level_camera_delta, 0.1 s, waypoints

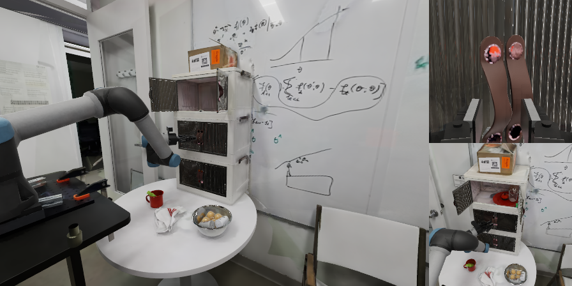R -138 193 1107, 93 0 37, 37 0 -93, 27. Camera 609, 0 20 98, 100 0 0

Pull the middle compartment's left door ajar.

R507502503499500501499
